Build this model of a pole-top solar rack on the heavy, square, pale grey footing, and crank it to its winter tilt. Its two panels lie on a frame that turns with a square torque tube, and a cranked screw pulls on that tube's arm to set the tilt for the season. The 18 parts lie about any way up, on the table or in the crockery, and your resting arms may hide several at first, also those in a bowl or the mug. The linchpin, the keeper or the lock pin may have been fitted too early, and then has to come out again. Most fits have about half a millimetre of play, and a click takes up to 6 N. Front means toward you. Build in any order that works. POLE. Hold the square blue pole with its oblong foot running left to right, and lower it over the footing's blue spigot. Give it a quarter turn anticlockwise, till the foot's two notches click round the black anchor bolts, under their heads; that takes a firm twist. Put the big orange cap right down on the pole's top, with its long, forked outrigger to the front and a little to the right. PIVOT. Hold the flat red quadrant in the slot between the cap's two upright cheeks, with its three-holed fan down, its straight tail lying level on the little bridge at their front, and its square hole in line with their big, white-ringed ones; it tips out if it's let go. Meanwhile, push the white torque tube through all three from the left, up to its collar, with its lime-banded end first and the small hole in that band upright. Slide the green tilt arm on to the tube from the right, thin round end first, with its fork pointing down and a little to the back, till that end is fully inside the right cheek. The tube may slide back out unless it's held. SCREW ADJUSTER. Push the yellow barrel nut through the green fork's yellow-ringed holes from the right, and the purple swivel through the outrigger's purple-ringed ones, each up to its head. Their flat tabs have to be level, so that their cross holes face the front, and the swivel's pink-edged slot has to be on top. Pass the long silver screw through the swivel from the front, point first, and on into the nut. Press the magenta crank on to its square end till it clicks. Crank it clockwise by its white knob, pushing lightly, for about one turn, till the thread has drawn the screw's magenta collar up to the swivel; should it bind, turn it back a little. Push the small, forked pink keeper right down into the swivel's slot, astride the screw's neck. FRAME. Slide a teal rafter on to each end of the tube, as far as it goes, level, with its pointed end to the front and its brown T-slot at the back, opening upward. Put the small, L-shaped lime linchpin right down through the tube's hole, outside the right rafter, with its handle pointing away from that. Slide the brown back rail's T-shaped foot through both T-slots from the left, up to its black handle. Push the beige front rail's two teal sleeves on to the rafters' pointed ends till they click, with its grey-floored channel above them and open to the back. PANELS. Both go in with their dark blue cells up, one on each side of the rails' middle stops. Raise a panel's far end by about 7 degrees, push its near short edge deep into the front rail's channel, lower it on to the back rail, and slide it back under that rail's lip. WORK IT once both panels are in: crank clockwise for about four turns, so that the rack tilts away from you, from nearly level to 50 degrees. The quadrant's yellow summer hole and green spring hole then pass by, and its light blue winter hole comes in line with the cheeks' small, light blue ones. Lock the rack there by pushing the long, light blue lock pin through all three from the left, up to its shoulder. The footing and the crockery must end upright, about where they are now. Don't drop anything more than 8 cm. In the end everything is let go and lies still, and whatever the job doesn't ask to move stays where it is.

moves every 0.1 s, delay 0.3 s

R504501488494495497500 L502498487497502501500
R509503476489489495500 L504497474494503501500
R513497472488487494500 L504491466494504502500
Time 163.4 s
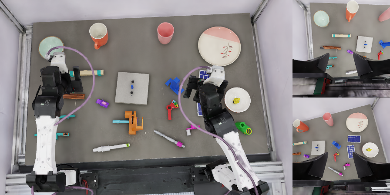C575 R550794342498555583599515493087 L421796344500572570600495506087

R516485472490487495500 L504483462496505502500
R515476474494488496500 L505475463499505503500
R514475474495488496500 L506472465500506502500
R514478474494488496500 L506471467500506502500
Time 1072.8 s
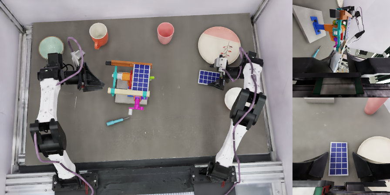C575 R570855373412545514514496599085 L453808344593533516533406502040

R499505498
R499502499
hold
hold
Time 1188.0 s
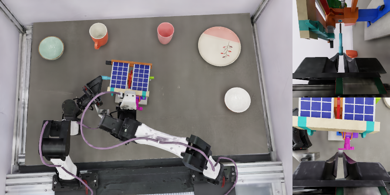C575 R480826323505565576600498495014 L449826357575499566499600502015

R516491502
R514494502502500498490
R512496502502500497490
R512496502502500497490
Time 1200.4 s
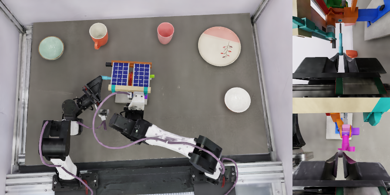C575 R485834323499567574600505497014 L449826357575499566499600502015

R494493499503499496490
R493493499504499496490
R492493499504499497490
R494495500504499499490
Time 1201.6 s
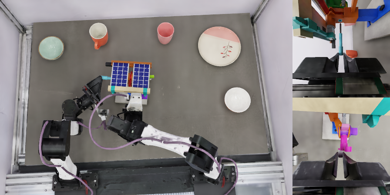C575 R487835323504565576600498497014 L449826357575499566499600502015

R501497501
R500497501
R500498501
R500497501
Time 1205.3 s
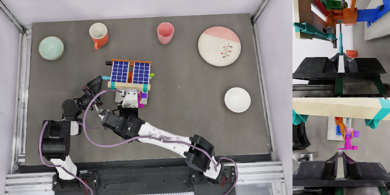C575 R482824323502565576600499498014 L449826357575499566499600502015

R494520501
R494519501
R495519501
R495519501
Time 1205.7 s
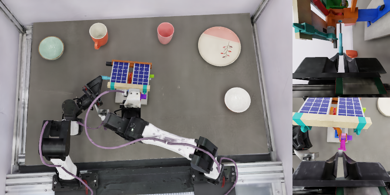C575 R485819324504562578600498497014 L449826357575499566499600502015

R495519501
R495519501
R495519501
R496514501498499500490
R499505500499500500490
R500500500500500500490
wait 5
R498503500498499500490
R496506500497499500490
R494508499
R492511499498499501490
R491513499
R491516499
R491518498498499500490
R491522498497499500490
R491522498497499500490
R491522498497498499490
R491522498497498499490
R491522498497498499490
R491522498497499500490
R491522498497499500490
R491522498497499500490
R491522498497498499490
R491522498497498499490
R492522498497498499490
R491522498497499499490
R492522498497499499490
R492521498497499499490
R492521498497498499490
R500500500500500500490
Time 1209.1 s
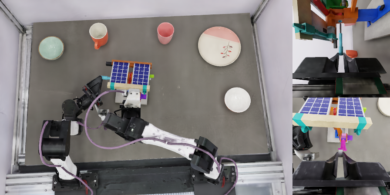C575 R484819324503562578600499497014 L449826357575499566499600502015

hold
hold
hold
hold
R500500500
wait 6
R503501500498501499490
R505502500496502499490
R506501501496503499490
R506501501496503499490
R507502501496502500490
R508503501497502500490
R510505500497501500490
R513506500497501500490
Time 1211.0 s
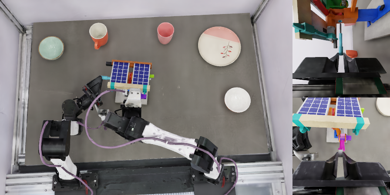C575 R486819324505563578600498496014 L449826357575499566499600502015

R515508500497501500490
R517509499497501500490
R517511499496501499490
R517514499496501499490
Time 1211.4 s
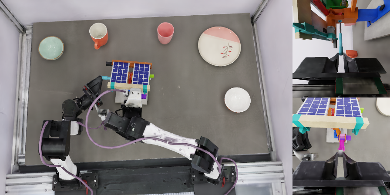C575 R486819324504562578600499495014 L449826357575499566499600502015

R517517498496501498490
R517519498495501497490
R516519498495500496490
R516521498494500494490
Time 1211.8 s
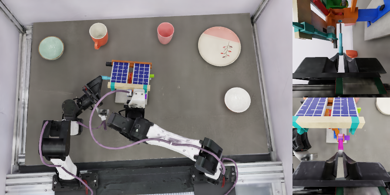C575 R488819324502561579600503495014 L449826357575499566499600502015

R517524497494500493490
R518526496493500492490
R519527496493500492490
R517526496493500492490
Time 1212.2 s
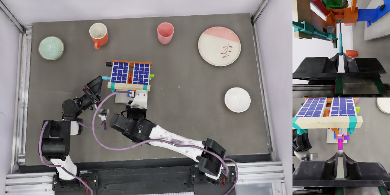C575 R488819324501561580600505495014 L449826357575499566499600502015

R517525497493500491490
R516525497493500491490
R517525497493500491490
R517525497493500491490
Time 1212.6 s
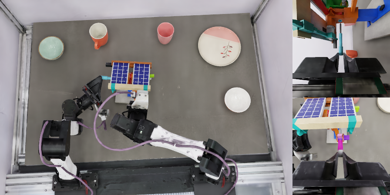C575 R489819324500560580600506495014 L449826357575499566499600502015

R517525497493500491490
R516525497492500491490
R516525497492500490490
R517525497492500490490
R516525496492500490490
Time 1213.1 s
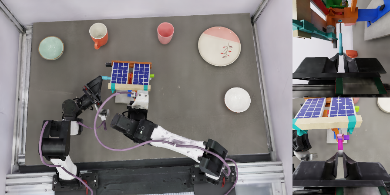C575 R489819324500560580600507495014 L449826357575499566499600502015

R516525497493500490490
R516525497492500490490
R516525497492500490490
R500500500500500500490
hold
hold
R501502500
R501502500
hold
R500500500
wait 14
R501502499499500498490
R503503498497500496490
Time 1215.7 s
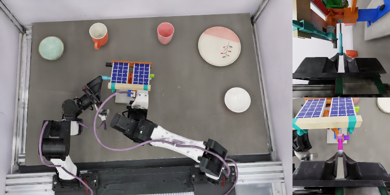C575 R489819324500560580600507495014 L449826357575499566499600502015

R503503498497500495490
R502503498496500495490
R502503498496500495490
R502503498495500495490
R502503498495500496490
R502503498495500496490
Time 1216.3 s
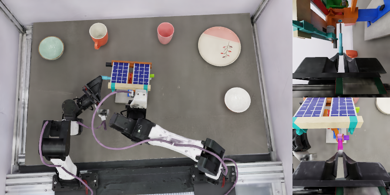C575 R489819324503561579600502495014 L449825357575499566499600502015

R498504498496500498490
R496505497496500499490
R493505497497500500490
R491507497
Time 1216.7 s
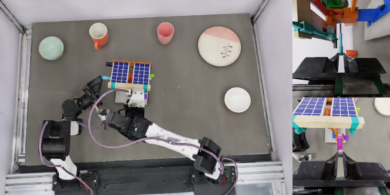C575 R488818324506563578600497495014 L449825357575499566499600502015

R489508498498500502490
R486509498498500503490
R486509498498500504490
R486509498499500504490
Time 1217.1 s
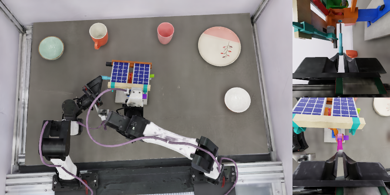C575 R488818324508563577600494495014 L449825357575499566499600502015

R487509498499500504490
R488509498499499504490
R488509498499499504490
R488509498499499504490
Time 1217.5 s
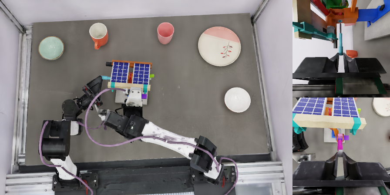C575 R488818324508564577600494494014 L449825357575499566499600502015

R488509498499499504490
R488509498499499504490
R488509498499499504490
R490509498499500504490
R491508498498500503490
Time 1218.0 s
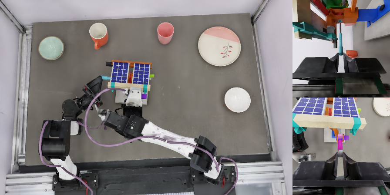C575 R487818324508564577600494494014 L449825357575499566499600502015

R492508498498500503490
R493508498498499503490
R494508498
R495508498
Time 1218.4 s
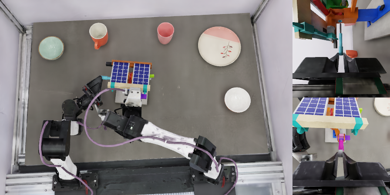C575 R486819324507563577600496494014 L449825357575499566499600502015

R495508498
R495508498
R495508498
R495508498
R495508498
R495508498
R495508498
R495508498
R498504499499500501490
R500500500500500500490
R500500500500500500514
R500500500500500500512
R500500500500500500511
R502507492495498498500
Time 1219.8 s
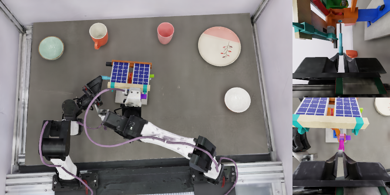C575 R486819324507563577600496494015 L449825357575499566499600502015

R503514484491496496500
R503514484491496496500
R505516485491496496500
R506516488491497497500
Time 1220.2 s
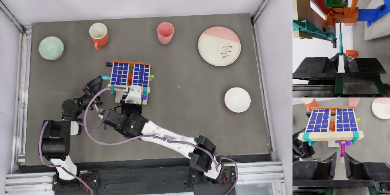C575 R485815329508557582600501490026 L449825357575499566499600502015

R505515489492497498500
R504514490493497499500
R504513490494497500500
R503511491494497501500
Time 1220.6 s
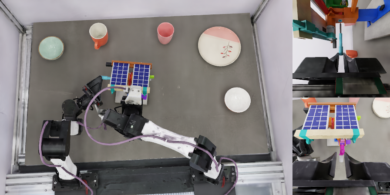C575 R485817327507560580600499491026 L449825357575499566499600502015

R502506493495497502500
R500501494497498503500
R500498494498498503500
R500498495498498502500
